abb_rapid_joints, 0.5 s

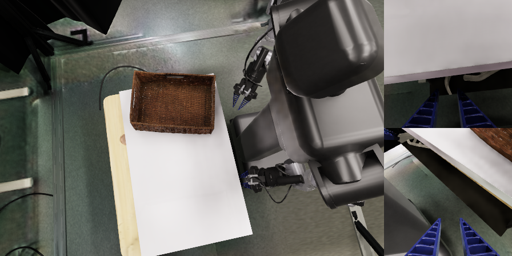R joints 16 -46 58 -71 -16 -32 -93, 56 -187 -17, 49 63 -61, 76 -65 -5, 29. L joints 25 9 -33 -55 39 -36 116, 117 176 -63, 79 -6 -61, -8 -100 -1, 28. Camera 356 169 1186, -4 -23 -97, -98 18 0
T_ROB_R: MoveAbsJ [16.0,-45.9,58.2,-70.9,-16.0,-32.0,-93.1], vmax, fine, tool0;
T_ROB_R: g_MoveTo 28.8;
T_ROB_L: MoveAbsJ [25.2,9.4,-33.0,-55.2,38.6,-36.0,116.5], vmax, fine, tool0;
T_ROB_L: g_MoveTo 28.1;

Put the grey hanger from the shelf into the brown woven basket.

T_ROB_R: g_MoveTo 28.2;
T_ROB_L: MoveAbsJ [21.5,7.8,-32.6,-50.2,39.0,-36.9,115.2], vmax, fine, tool0;
T_ROB_L: g_MoveTo 27.7;
